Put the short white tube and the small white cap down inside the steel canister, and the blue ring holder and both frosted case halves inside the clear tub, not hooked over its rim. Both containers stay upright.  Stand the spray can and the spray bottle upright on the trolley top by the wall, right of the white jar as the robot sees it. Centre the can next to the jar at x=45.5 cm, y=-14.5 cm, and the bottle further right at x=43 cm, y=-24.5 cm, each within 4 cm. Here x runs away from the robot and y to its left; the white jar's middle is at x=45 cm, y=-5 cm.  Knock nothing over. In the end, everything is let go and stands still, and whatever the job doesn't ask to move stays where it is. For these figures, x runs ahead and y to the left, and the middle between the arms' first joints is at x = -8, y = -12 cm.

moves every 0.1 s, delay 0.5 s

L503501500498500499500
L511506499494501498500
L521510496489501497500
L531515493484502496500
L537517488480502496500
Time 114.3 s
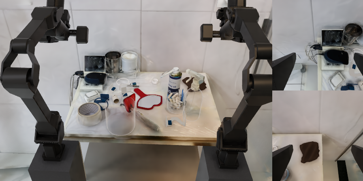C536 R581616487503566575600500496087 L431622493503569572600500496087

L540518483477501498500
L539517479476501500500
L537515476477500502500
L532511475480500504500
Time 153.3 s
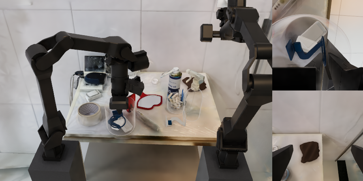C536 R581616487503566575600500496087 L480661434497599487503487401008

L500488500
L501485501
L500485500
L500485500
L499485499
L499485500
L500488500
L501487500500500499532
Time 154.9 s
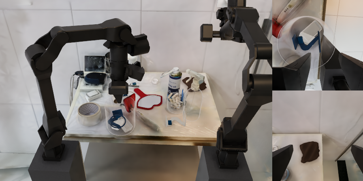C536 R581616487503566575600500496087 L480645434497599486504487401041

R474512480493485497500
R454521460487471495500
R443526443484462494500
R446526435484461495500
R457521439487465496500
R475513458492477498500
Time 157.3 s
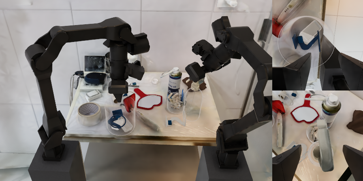C536 R556638455464584541575500566062 L480645435497599487504487401040

R500515500
R500514500
R500509500
R500504500500500500492
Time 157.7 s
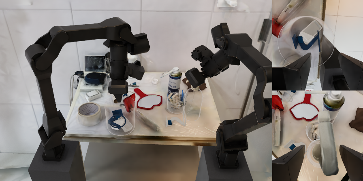C536 R556644455464584541575500566042 L480645435497599487504487401040

R500500500500500500492
R500500499500500500485
R500500500500500500485
R500500500500500500485
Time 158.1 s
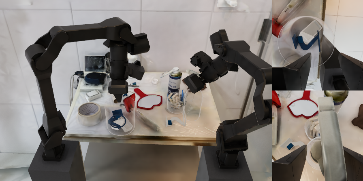C536 R556649455464584541575500566045 L480645435497599487504487401040

R500500500500500500485
R500500500500500500485
R500500500500500500492
R500500500500500500492
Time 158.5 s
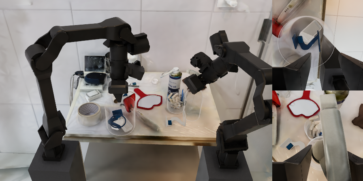C536 R556649455464584541575500566029 L480645435497599487504487401040

R500500500500500500492
hold
R503495498
R506490496
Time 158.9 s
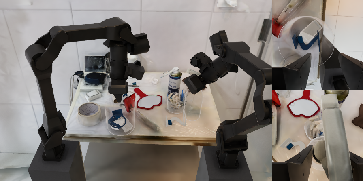C536 R556649455464584541575500566027 L480645435497599487504487401040

R507487496
R506486496
R507487496
R507487495
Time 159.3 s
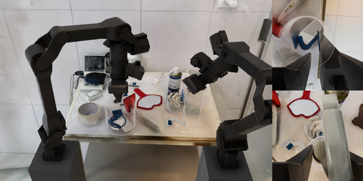C536 R556648455465584541576500565027 L480645435497599487504487401040

R507487495
R507487495
R504492497
R501497499
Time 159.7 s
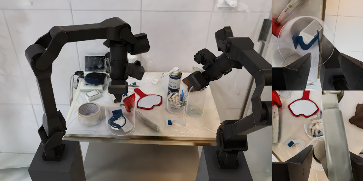C536 R559643453465584541576500565027 L480645435497599487504487401040

hold
hold
hold
R502499503500502499490
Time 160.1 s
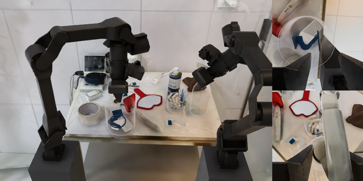C536 R561639451465584541576500566027 L480645435497599487504487401040

R508499510499510499490
R514499518499520499490
R519499524499526500490
R520497525501528501490
R518496522502525502490
R512497514502516501490
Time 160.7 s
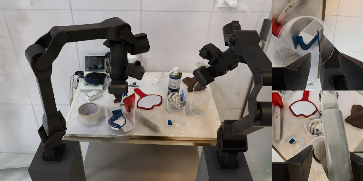C536 R562639452467584542578499562027 L480645435497599487504487401040

R505498506500507500490
hold
hold
hold
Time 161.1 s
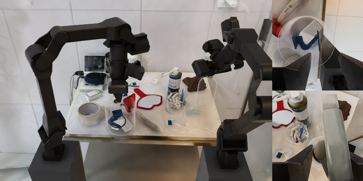C536 R569638461484584552595500530027 L480645435497599487504487401040

hold
R500499503
R499495511
R496489521
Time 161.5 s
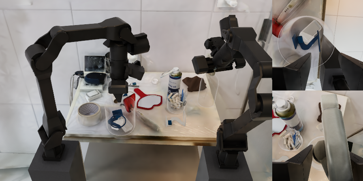C536 R570637462487584553597500525027 L480645435497599487504487401040

R493484533501501500490
R491483542
R488484550501502501490
R484487556
R479492561500502500490
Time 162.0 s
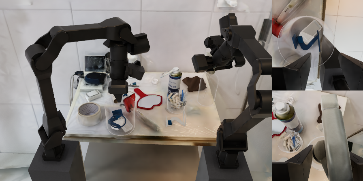C536 R569636467487584552597500525027 L480645435497599487504487401040

R476498562500502500490
R474503561
R473509557501502501490
R473513552
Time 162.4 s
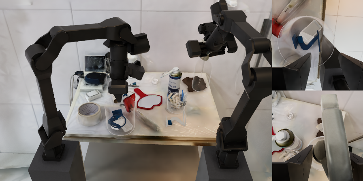C536 R564630486487584553597501522027 L480645435497599487504487401040

R475515545501502500490
R478515536
R483511526
R489508515500501500490
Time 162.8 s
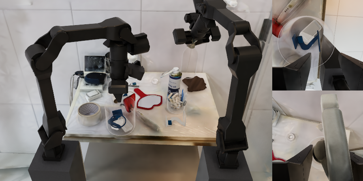C536 R554632510488584553598501521027 L480645435497599487504487401040

R495503506
hold
hold
hold
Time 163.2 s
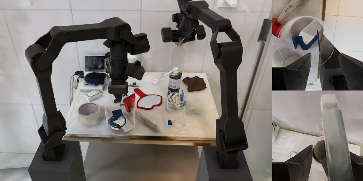C536 R545638525489584554598500519027 L480645435497599487504487401040

hold
R500505500
R500511500
R500515500
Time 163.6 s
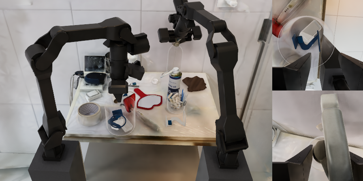C536 R544639527490584554598500518027 L480645435497599487504487401040

R500515500
R500515500
R500515500
R500510500
R500503500501500501524
R500500500501500501524
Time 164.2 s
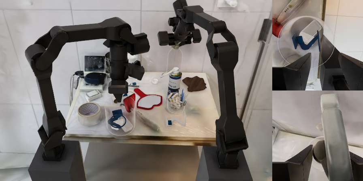C536 R544644527490584554598500518027 L480645435497599487504487401040

R499500500500500500517
hold
hold
hold
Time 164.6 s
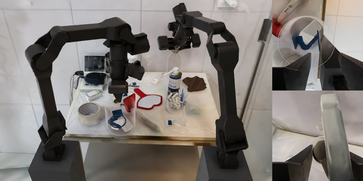C536 R544648527490584554598500518033 L480645435497599487504487401040

hold
R500495497500500500513
R501490495500500500513
R501486494500499500505
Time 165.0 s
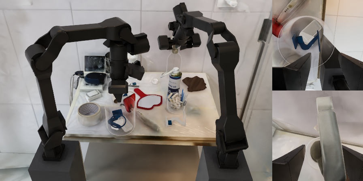C536 R544648527490583554598501518050 L480645435497599487504487401040

R501486494
R501485494
R500485494
R501486494
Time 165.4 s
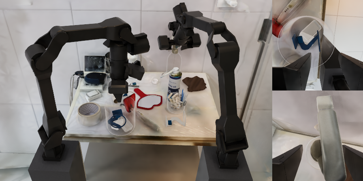C536 R544647526490583554598501518065 L480645435497599487504487401040

R501487494
R501486494500500500506
R501485494500500500506
R501485494
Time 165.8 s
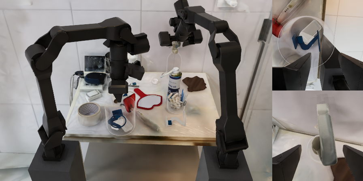C536 R545641524490583554598501518062 L480645435497599487503487401040

R501486494
R501486494
R502486494
R501490496
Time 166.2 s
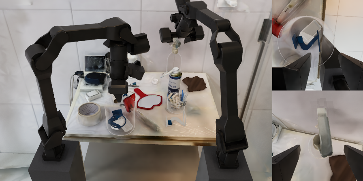C536 R545635522490584554598501518068 L480645435497599487503487401040

R500496498
hold
hold
hold
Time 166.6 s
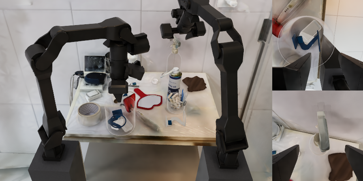C536 R546630519490583554598501518068 L480645435497599487503487401040

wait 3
R500500499
R500500496500498500500
R501501491501496501500
R502501486501493502500
R502502481502491502500
R502504477502490501500
R502507473503489502500
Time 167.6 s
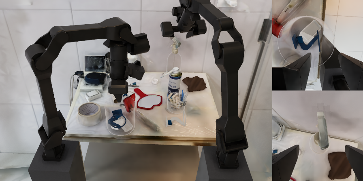C536 R546629518489583554598501518068 L480645435497599487503487401040

R502509469503488502500
R502511467504487502500
R502513465505487502500
R501515464506487502500
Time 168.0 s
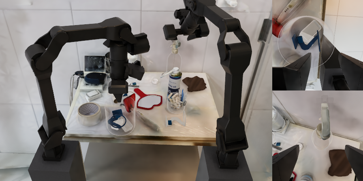C536 R547630511481582554596503529068 L480645435497599487503487401040

R501517464505487501500
R500517466506488501500
R500517469506490502500
R500517472505491502500
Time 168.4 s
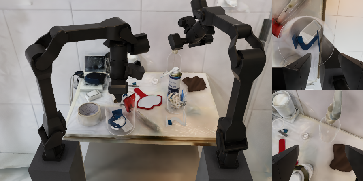C536 R548634498469578554589504546068 L480645435497599487503487401040

R499514477504492501500
R499510483503494500500
R500506490502497500500
R499503496
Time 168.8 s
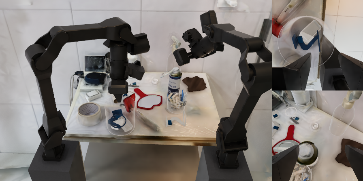C536 R549640485458573555580501560068 L480645435497599487503487401040

hold
hold
hold
hold
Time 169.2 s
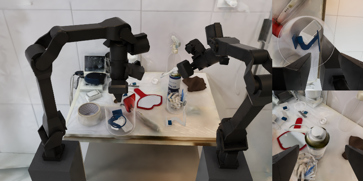C536 R549645477453570554575499566068 L480645435497599487503487401040

R498504502
R495509505
R493512507
R493513507500499500500
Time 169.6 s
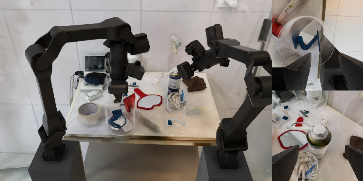C536 R549645477453570554575499566068 L480645435497599487503487401040

R492512506
R495508503
R496507505
R496510506
R494512507
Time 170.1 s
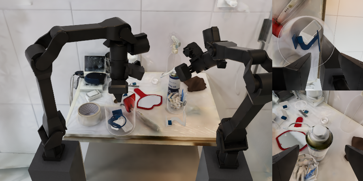C536 R546649480453569554575499567068 L480645435497599487503487401040

R494513507
R494512507
R494512507
R495512507
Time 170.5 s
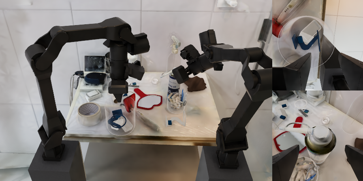C536 R544653482452569554574499567068 L480645435497599487503487401040

R497507504
R499503501500500501492
R500501500500500501492
R500501500500500500485
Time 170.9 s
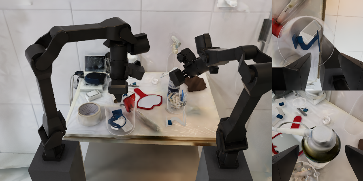C536 R542657484452570554574499567068 L480645435497599487503487401040

R500500500500500500492
R500500500500500500485
R500500500500500500492
R500500500500500500492
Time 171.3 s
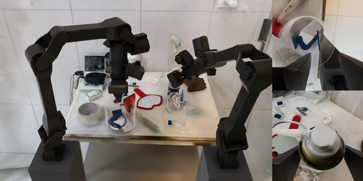C536 R541659485452569554574499567060 L480645435497599487503487401040

R500500500500500500485
R500500500500500500492
R497495502500500500492
R494490503500500500492
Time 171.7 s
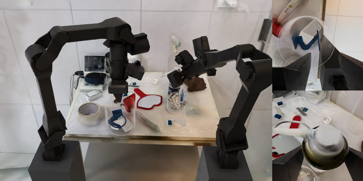C536 R541659485452569554574499567050 L480645435497599487503487401040

R493486504
R493486505
R494486505
R493486505
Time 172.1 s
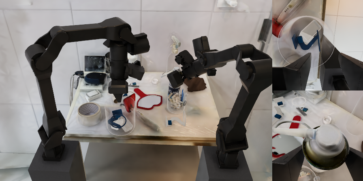C536 R541659485452569554574499567050 L480645435497599487503487401040

R493485505
R493486504
R496490503
R498495501
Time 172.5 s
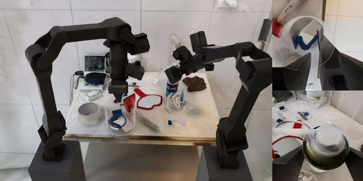C536 R538654487452570554574499567050 L480645435497599487503487401040

hold
hold
hold
hold
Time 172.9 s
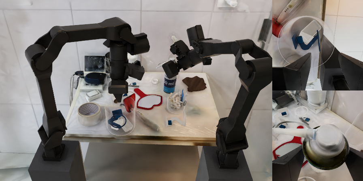C536 R536649489452570554574499567050 L480645435497599487503487401040

R499499504500501500490
R497498514499506500490
R493498527497512499490
R489497539496518499490
R485498547496522499490
R481500550497525500490
R477501549500526500490
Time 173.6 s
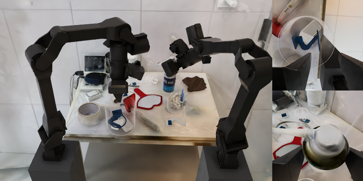C536 R535649490453570554576500565050 L480645435497599487503487401040

R475503544502526501490
R475505538503524502490
R477506530504520502490
R482505521504516502490
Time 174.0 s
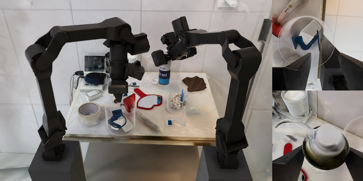C536 R529649508472574561591501541050 L480645435497599487503487401040

R489503512503510501490
R496501504501504501490
hold
hold
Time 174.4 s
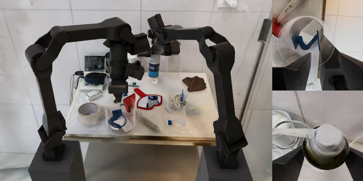C536 R518651523493571570600501510050 L480645435497599487503487401040

hold
hold
R500504505
R501509509
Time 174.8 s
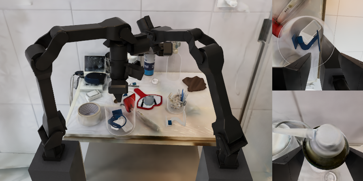C536 R515652526498569572600502501050 L480645435497599487503487401040

R500511511
R500511511
R500510510
R500511510
R500508507
R500503503500500499514
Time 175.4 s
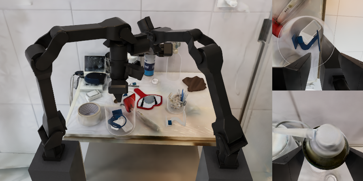C536 R515655529498570572600502500050 L480645435497599487503487401040

R500500500500500499512
R499500500500500500509
hold
hold
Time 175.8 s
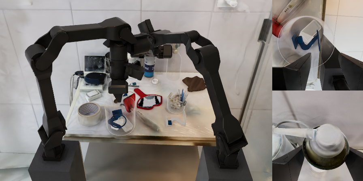C536 R516659533498570572600502500050 L480645435497599487503487401040

hold
hold
hold
R500496496
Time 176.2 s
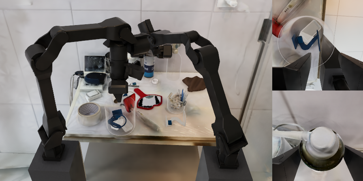C536 R515658533498569572600502500061 L480645435497599487503487401040

R500492492
R500489490
R501487491
R501488491
R500488491
R500488491
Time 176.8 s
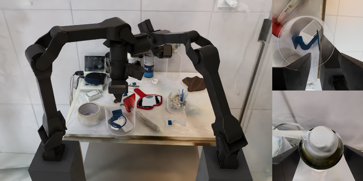C536 R515657531498569572600501501061 L480645435497599487503487401040

R500488491
R500487491
R501488491
R501488491
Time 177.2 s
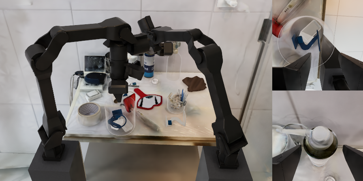C536 R515652528498569572600501501061 L480645435497599487503487401040

R501488490
R501488490
R501488491
R501488491
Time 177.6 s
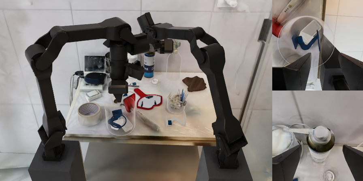C536 R515647524498569572600502501061 L480645435497599487503487401040

R500488491
R500492494
R500498498
hold
